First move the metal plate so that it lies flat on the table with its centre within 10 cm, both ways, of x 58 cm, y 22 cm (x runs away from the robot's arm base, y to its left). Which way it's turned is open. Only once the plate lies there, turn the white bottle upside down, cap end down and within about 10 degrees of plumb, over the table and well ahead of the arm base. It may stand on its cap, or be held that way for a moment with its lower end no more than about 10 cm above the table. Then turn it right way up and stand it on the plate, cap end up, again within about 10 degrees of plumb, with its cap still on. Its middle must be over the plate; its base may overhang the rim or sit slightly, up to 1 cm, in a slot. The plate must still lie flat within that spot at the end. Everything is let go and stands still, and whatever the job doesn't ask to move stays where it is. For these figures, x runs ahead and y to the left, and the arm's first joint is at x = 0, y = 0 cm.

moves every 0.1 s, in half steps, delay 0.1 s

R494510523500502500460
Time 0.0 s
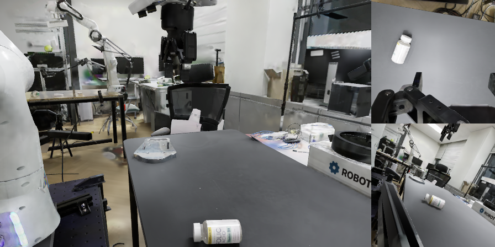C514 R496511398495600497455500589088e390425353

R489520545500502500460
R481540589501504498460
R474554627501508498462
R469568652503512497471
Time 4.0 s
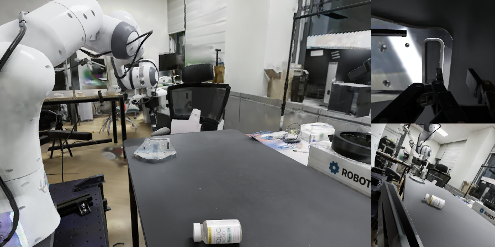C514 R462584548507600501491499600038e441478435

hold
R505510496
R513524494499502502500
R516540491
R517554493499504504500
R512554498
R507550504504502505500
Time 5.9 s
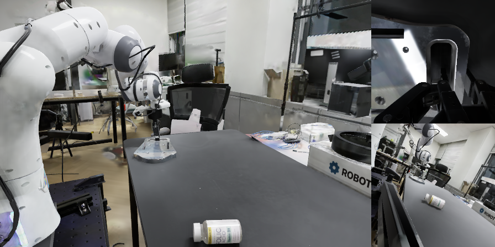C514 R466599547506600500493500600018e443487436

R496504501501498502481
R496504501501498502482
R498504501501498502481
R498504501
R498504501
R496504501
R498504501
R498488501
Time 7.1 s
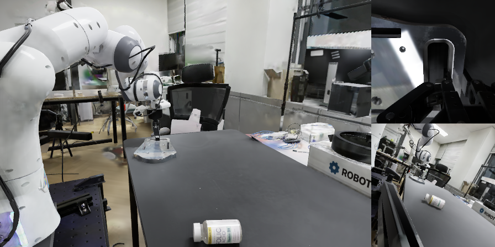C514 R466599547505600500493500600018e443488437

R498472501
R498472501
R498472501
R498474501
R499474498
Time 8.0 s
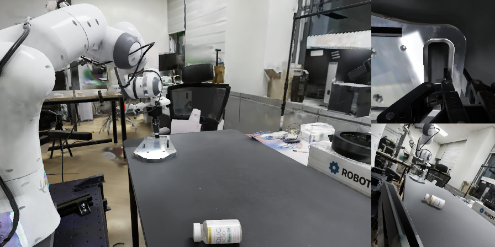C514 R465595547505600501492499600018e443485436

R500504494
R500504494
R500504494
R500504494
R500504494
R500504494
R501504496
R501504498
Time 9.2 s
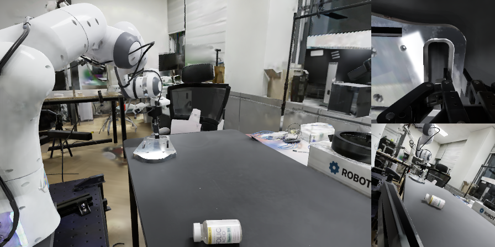C514 R465595546505600500493500600018e443485436

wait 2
R511500495
R523500485
R543500468
R561500452
R581498438
R597494427503494497490
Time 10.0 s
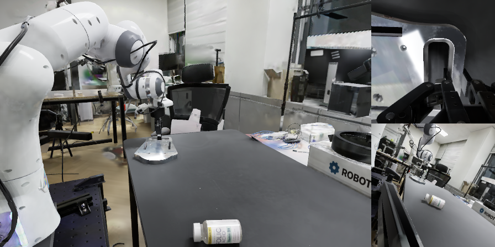C514 R470596543504600499496501600018e446483434

R605492420503492497490
R610492414503488497490
R611492412503486497490
R609490412503486497490
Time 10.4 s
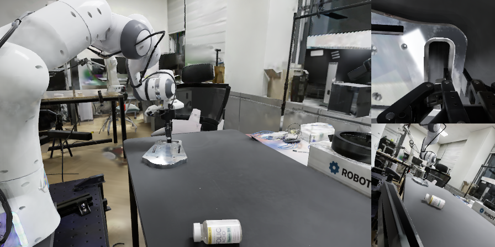C514 R484597532503600499499501600018e453478429

R610488414503486497490
R609488417505486494490
R607488419505486494490
R606488422505486494490
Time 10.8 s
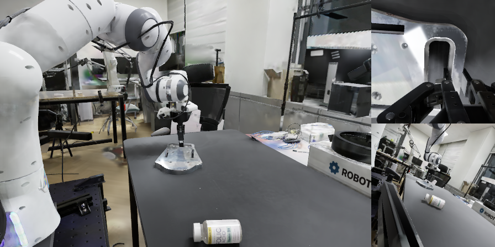C514 R501597518503600499498501600018e460473422

R596488431505486496490
R586488440505488496490
R570488454505488496490
R555488467505488496490
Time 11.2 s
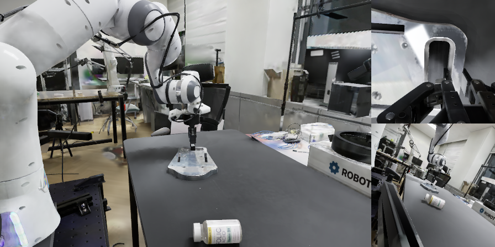C514 R512597509503600499498501600018e464470417

R537494485505488496490
R524502495505488496490
R514510504505488496490
R509516510505488496490
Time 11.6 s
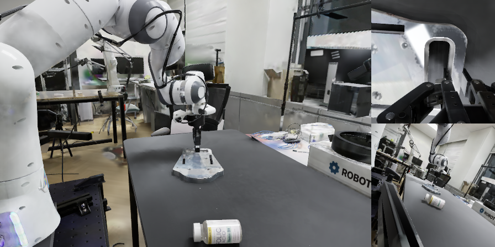C514 R515597505503600498498502600018e466470416

R512516511505488496520
R514514510505490496520
R516512510507490496520
R516514510507492496512
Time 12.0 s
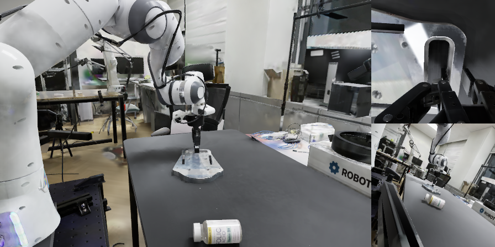C514 R515597505503600498496502600029e466470416

R513518509505492496500
R510522505505492496500
R506522505504492499500
R502520506502494501500
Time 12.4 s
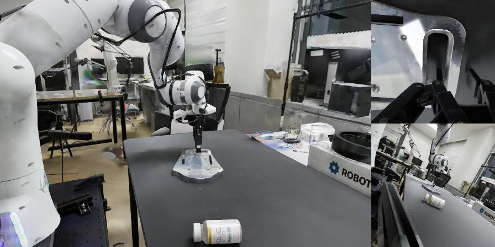C514 R517597506505600500494500600037e465469416

R500516506
R500510506
R502504506
R504500505
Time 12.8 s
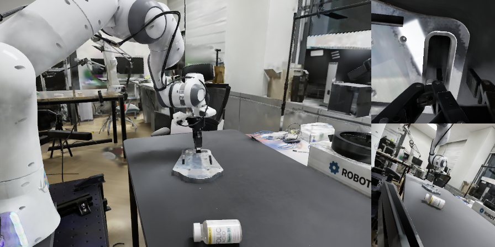C514 R516599506504600501492500600037e465470416

R504498505
R504498505
R503500503
hold
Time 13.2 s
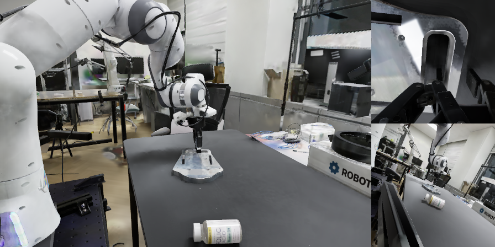C514 R517599506505600501492499600037e465471416

hold
hold
hold
hold
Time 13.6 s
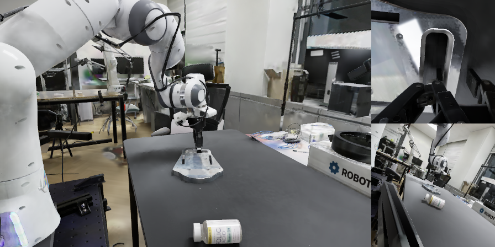C514 R517599506505600501492499600037e465471417

hold
hold
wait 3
R497486497
R498474494
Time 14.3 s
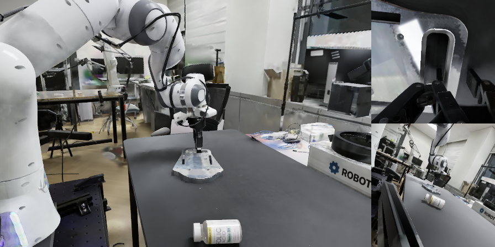C514 R517599506504600501492500600037e465471417

R496438493
R495402489
R494370452500502500540
R492352412500502500540
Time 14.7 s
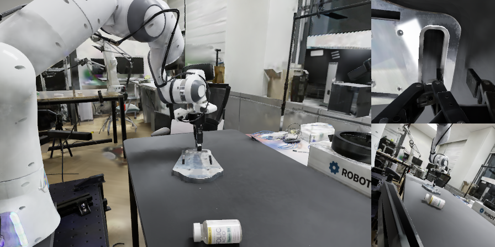C514 R518590508505600501492499600040e464465414

R491386352498502501540
R489424305497500503539
R485464277497500503531
R483486271501500502522
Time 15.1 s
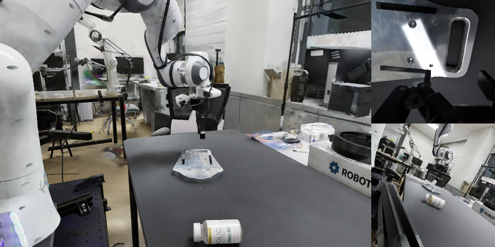C514 R520577489503600499493501600074e461451403

R480494274502502499513
R477492279504502499505
R476488284
R477484286
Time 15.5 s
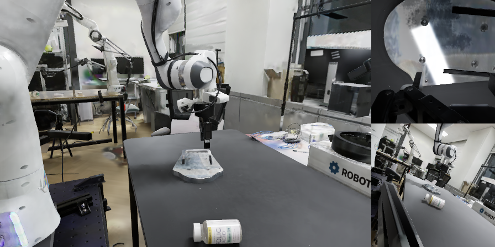C514 R521578459501600499494501600088e458440390

R479482287503502497500
R482482288
R484484290
R485484291503502495500
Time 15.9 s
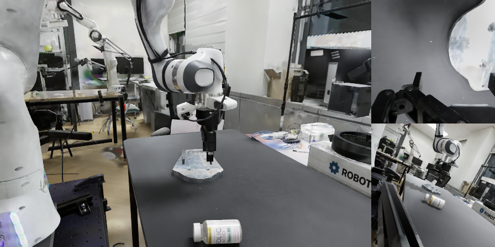C514 R521577429499600500494500600088e452432379

R485486293
R486486295501502496500
R487488299
R490488300
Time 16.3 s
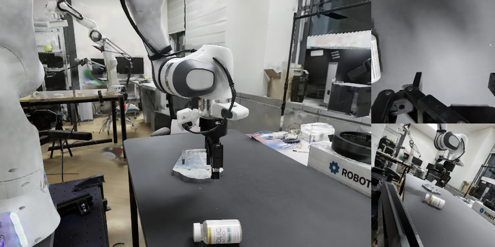C514 R521577404498600500495500600088e447429371

R488492317
R489494334
R487504374500500494500
R487514410
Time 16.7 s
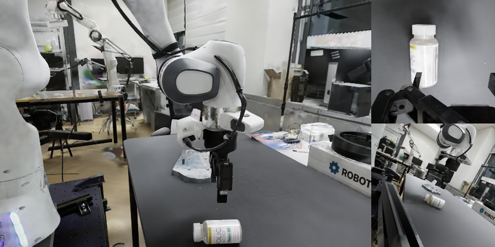C514 R522577377498600500495500600088e445427365

R489512451
R491508476
R493506490
R493504492
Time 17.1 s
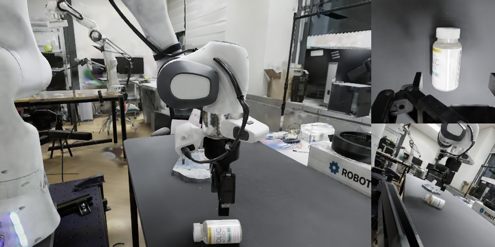C514 R521578369498600500495500600088e445427363

R493504492
R493504492
R493504492
R493500492
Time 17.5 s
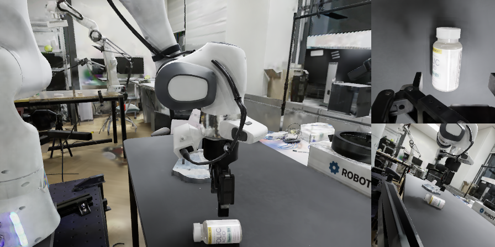C514 R521579369499600500495500600088e445427363

R496498495
R499496496
R500494500
R501494502
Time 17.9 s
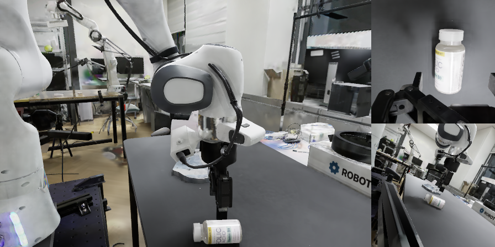C514 R520579368500600500495500600088e444427363

R501494502
R499496502
R499496502
hold
hold
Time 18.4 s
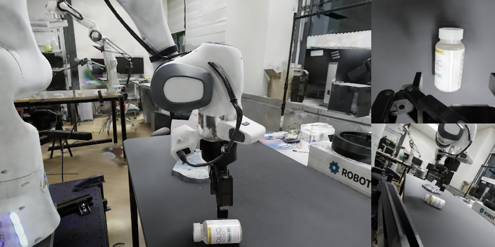C514 R521579368501600500495500600088e444427363

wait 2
R500524500501502496500
R504546501501502489500
R508580500501502475500
R508608500502502466500
R504612501500502473500
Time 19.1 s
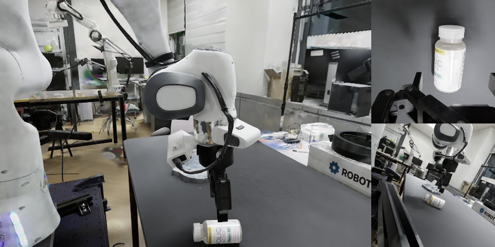C514 R521582368509600501495500600088e447428363

R501604504502502485500
R506576506500502494500
R514552506
R520530504
